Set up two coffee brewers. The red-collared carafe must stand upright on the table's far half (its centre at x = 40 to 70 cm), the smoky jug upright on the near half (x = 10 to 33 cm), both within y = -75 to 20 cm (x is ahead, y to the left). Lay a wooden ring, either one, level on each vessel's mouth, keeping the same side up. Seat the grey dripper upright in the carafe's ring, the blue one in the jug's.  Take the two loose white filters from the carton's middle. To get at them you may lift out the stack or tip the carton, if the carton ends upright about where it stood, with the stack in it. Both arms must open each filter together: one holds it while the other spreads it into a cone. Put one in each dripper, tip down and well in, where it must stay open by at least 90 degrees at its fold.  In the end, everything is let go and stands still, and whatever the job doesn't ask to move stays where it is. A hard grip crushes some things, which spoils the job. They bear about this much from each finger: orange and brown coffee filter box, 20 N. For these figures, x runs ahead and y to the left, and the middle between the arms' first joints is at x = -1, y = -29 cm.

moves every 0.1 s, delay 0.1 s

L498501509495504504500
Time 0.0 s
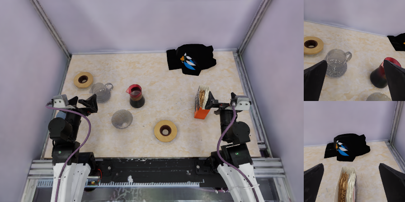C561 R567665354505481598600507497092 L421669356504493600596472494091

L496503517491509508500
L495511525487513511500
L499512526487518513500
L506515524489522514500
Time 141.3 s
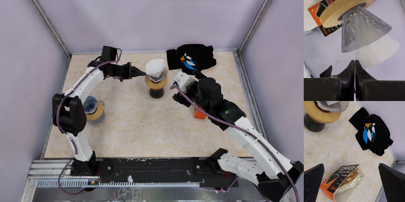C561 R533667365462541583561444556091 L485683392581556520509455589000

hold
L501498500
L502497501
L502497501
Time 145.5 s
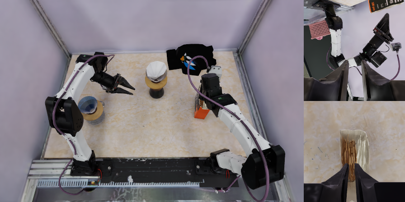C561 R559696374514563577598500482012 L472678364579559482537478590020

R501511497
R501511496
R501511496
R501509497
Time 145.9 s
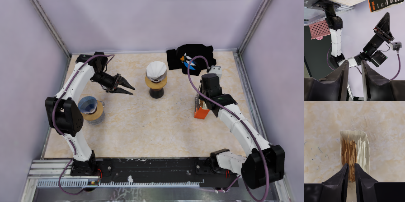C561 R559697374514563577598500482012 L472678363579559482537477590020

R501506498
R501503499
hold
hold
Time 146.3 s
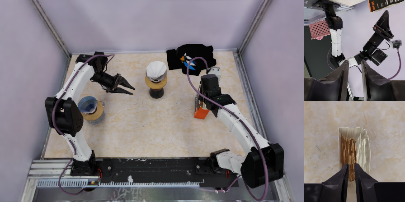C561 R559699373514564575598499482012 L472678364579559482537477590020

hold
R502505501
R503509503
R503509504
R502508505
R501505506
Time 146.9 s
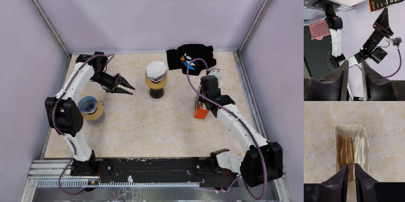C561 R560702373516565574598498480012 L472678364579559482537477590020

R500505506
R500506505
R499506505
R499506505
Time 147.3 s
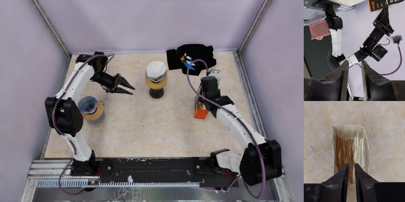C561 R560704374516565574598499480012 L472678364579559482537477590020

R499504505
R499501504
R499499504
R498498503
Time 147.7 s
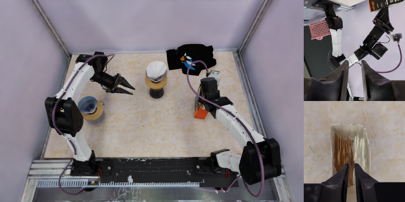C561 R561706374516565574598499479012 L472678364579559482537477590020

R499498503
R499498502
R499499502
hold
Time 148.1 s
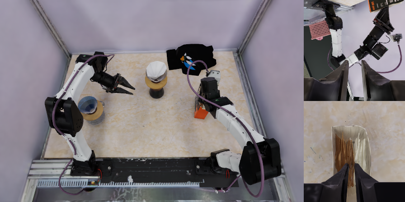C561 R560706375515565575598500480012 L472678364579559483537477590020

hold
hold
hold
hold
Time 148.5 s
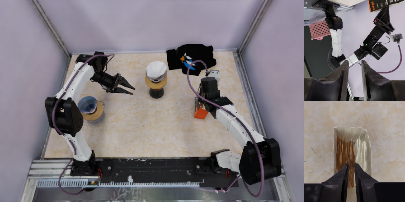C561 R560706375515564575598499481012 L472678364579559483537477590020

R500502500
R501504501
R501506502
R501508502
R500505502
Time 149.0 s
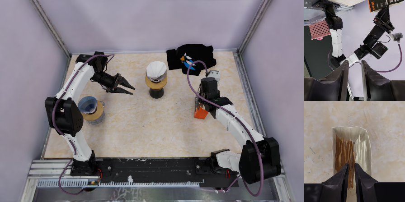C561 R560707375515565575598499481012 L472678364579559483537477590020

R500502501
hold
hold
hold
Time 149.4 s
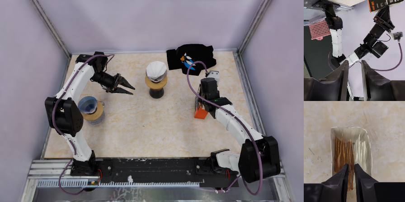C561 R561708376515564575598499481012 L472678364579559483537477590020

hold
R499500500500500501488
R499500500500500500488
R500500500500501500494
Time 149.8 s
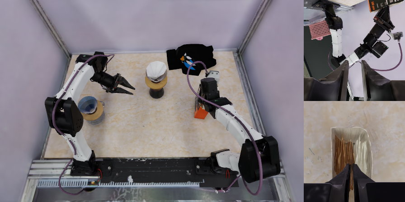C561 R560708376515564575598499481003 L472678364579559483537477590020

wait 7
R501498500
R501497500
R501490499
R501483498
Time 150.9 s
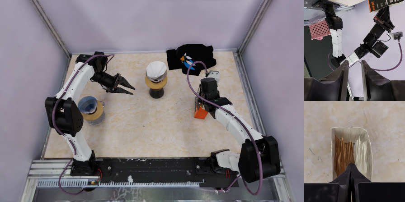C561 R560708376515564575598499481000 L472678364579559483537477590020

R501474495
R500466493
R499468495
R499475496
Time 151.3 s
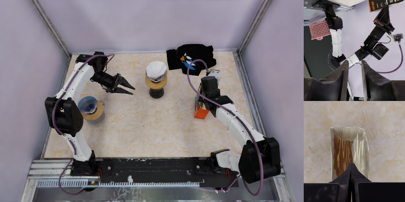C561 R561705375516565574598498480000 L472678364579559483537477590020

R499484497
R499488497
R499487499
R498486500
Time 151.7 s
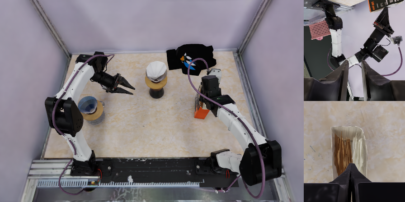C561 R561703374516566573598498480000 L472678364579559483537477590020

R498486501503499501500
R499489501503500501500
R500494501
hold
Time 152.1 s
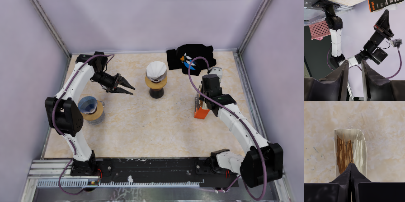C561 R561699374516564575598499480000 L472678364579559483537477590020

hold
hold
hold
hold
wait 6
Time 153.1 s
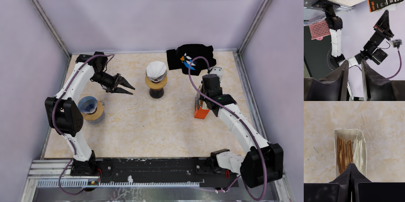C561 R561699374516564575598499480000 L472678364579559483537477590020

hold
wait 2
R500485500
R500470500
R500470500
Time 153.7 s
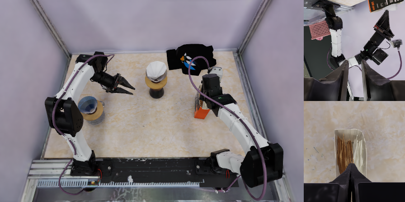C561 R561697374516564575598499480000 L472678364579559483537477590020

R500468497
R501472493496499499500
R501479492495499499500
R501474493496499499500
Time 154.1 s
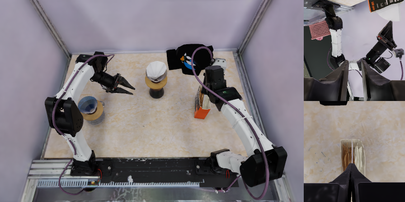C561 R560684376515561578598501480000 L472678364579559483537477590020

R501474491495499498500
R501481491494499498500
R501475492495499498500
R501474491495499498500
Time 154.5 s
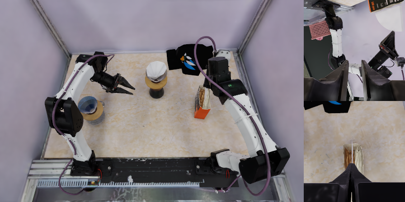C561 R560673377515561578598502480000 L472678364579559483537477590020

R501483492495499498500
R493486490494495497500
R485494486492491495500
R471498484490484492500
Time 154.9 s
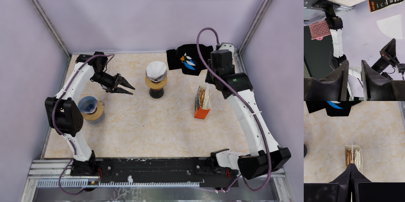C561 R559665376514561578598501481000 L472678364579559483537477590020

R463501483490479490500
R460507480489476487500
R460508481489474486500
R461509481490474485500
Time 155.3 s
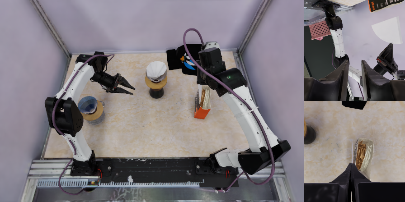C561 R546663373502566575600495501000 L472678364579559483537477590020

R462508482490473486500
R461510481491473486500
R460511481490472486500
R458515480490472487500
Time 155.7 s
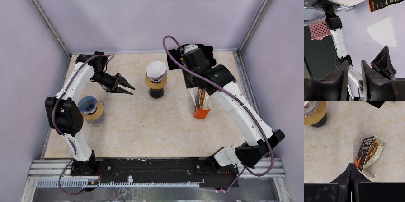C561 R533664369492571570595485526000 L472678364579559483537477590020

R458516480490471487500
R459519480490471487500
R459519480490471487500
R472515484492478491500
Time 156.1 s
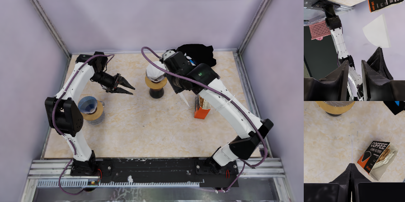C561 R519668365484577561584478550000 L472678364579559483537477590020

R472516484492478491500
R471517483492477491500
R474514485493480492500
R470518483492478491500
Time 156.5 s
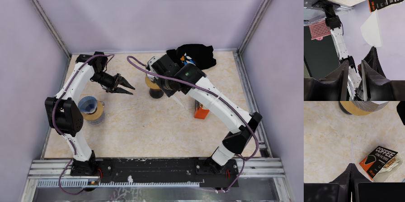C561 R509671362479582554571475566000 L472678364579559483537477590020

R470520483491477490500
R475515485493480492500
R472517483492478492500 L503503499
R475518482492478492500 L506505498
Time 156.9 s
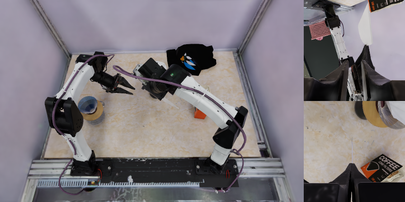C561 R499676359477586546557474578000 L472678364579559483537477590020

R475515483492479493500 L507506498
R484512485494484494500 L512510496
R494508488495489495500 L514514494
R502504490496493497500 L515514494
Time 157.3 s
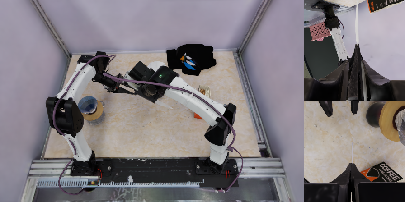C561 R492680357475589539543475586000 L474679364579559483538476589020

R502502492497494498500 L511509495
R502503492497495498500 L509507497
R502503492497495498500 L507506497
R502503493497496498500 L508508496
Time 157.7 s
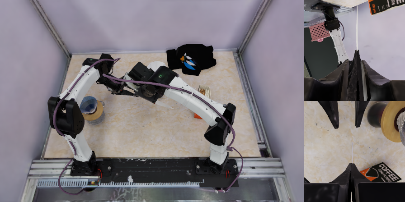C561 R492680357475589537541475588000 L478682363579559482538476589020

R502502494497497499500 L508508496
R501501496 L508508496
R501501497 L507508496
R500500499 L505506495
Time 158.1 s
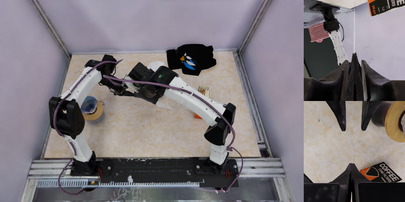C561 R493681355475591534538476590000 L480683363579559482538476589020

L503505496
L501503496
L500503496
L500503496
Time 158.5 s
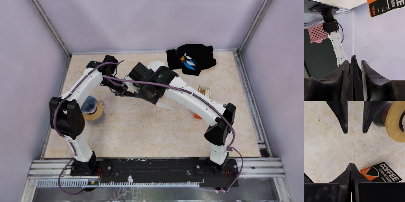C561 R493681355475591534538477590000 L481684363579559483538476589020

L500503495
L500502496
L500501497
hold
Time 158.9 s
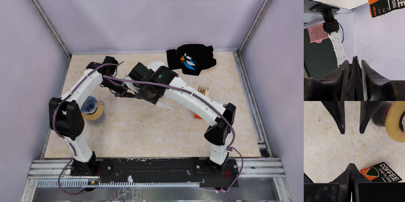C561 R493681355475591534538477590000 L481685362579559483537477590020

hold
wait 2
L503503500
L506505499
L506505499
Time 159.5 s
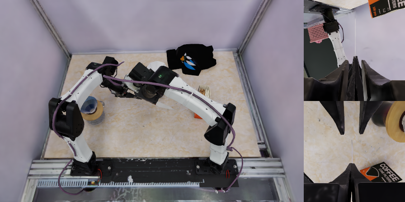C561 R493681355475591534538477590000 L482685361579559483537477590020

L507504499
L506503500
L506504501
L506504500
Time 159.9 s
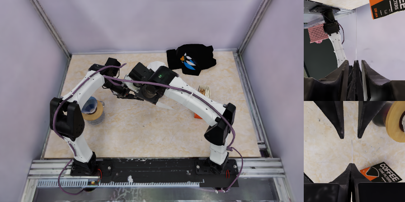C561 R493681355475591534538477590000 L484687360578559482538477590020

L507504500
L507504500
L505502501
L502500502
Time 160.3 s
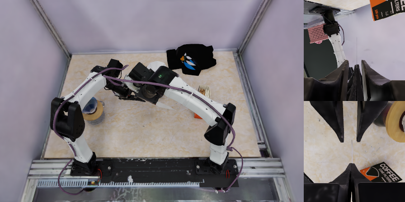C561 R493681355475591534538477590000 L486688360578559482538478590020

L500499502
L500499502
hold
L500499501500500500480
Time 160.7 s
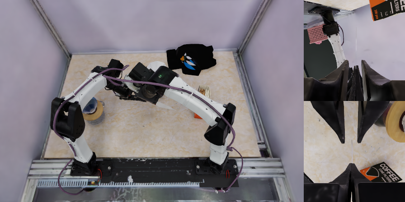C561 R493681355475591534538477590000 L486689360578559482538477590020

L500499501500500500480
L500499501500500500489
hold
hold
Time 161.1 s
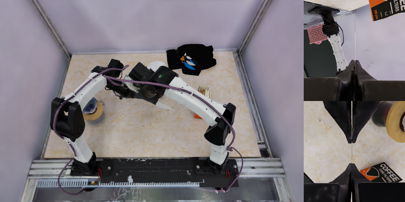C561 R493681355475591534537477590000 L486689360578559482538477590000

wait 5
R500500500500500500540
R500500500500500500540
R500500500501500500540
R500500500501500500540
R500500500500500500540
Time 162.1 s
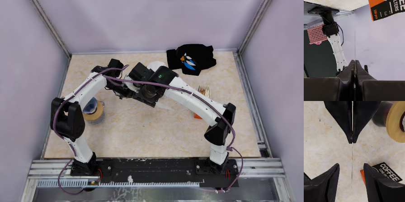C561 R492681355475591534537477590048 L486688360579559483538477590000

R501500501500501500536
R501500501500501500514
R501500501500501500508
hold
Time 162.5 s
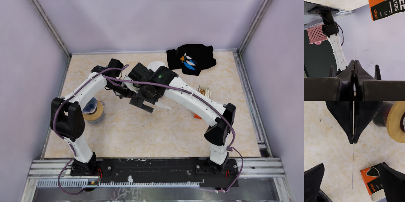C561 R492681355475591534537477590090 L486688360578559483538477590000

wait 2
R508503501502500501500
R515507501503500503500
R527512500505501507500
R533511503508501511500
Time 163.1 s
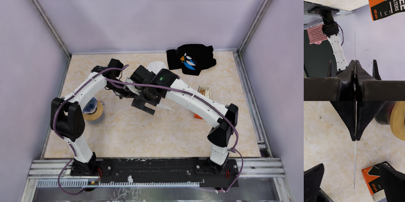C561 R496684353475591533538477590090 L486688360578559482538477590000

R523505506508500511500
R519504508510498513500
R516508509510497513500
R514513506507496510500
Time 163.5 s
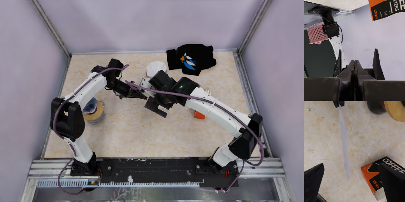C561 R508687352469586541544475586090 L486688360578559482538477590000

R518511507508497510500
R518508509510496512500
R514510506508496510500
R510503510506495507500
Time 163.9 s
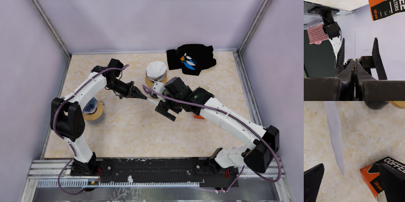C561 R517692352463581546548474584090 L486688360578559482538477590000

R499496515505494506500
R498497519503494504500
R501499521502495502500
R502498523504497504500
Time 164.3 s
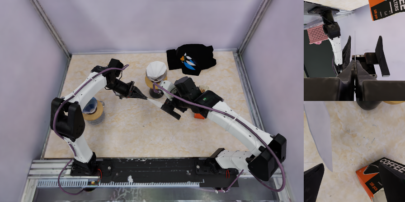C561 R521691355459577550549473583091 L486688360578559482538477590000

R501495525507497506500
R498492528509498508500
R497492528511499509500
R493490528512499510500
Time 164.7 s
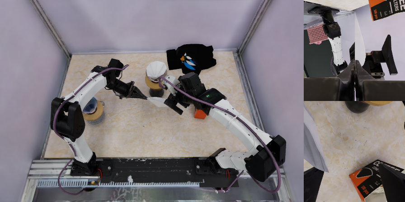C561 R524690362457572554553472580091 L486688360578559482538477590000

R491488528513499511500
R490489523511499509500
R489489521511499508500
R488489519510499507500
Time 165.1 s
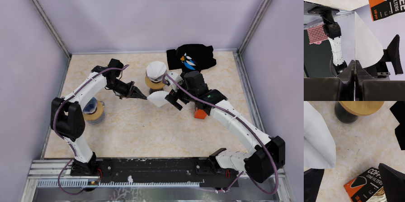C561 R523689368453564561557469576091 L486688360578560482538477590000

R488490518510499507500
R489490517509499507500
R489492516508500506500
R488491515508500506500
